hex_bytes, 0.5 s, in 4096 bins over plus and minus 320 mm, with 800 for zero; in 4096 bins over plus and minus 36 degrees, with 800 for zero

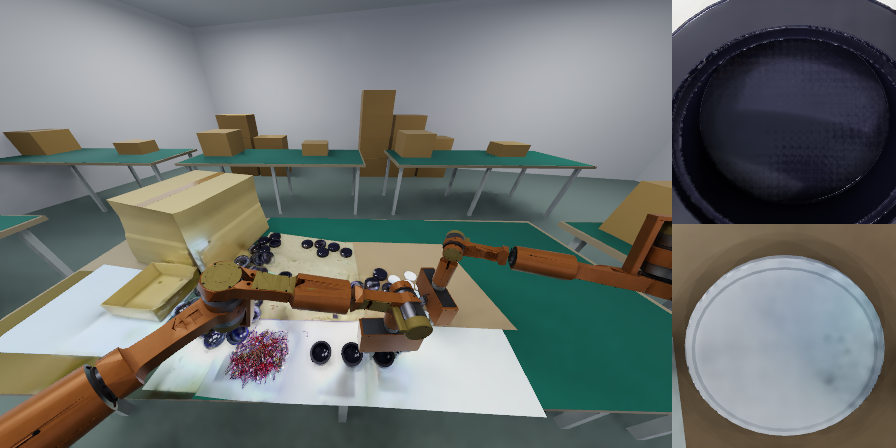R 312 618 381, 0 100 0, 0 0 100, 60. L 137 611 254, 0 100 -1, 100 0 3, 62. Base. Camera 635, 0 54 84, 100 0 0

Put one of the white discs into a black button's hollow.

7FF7FC8178008008008AA801801810800800800190800800800
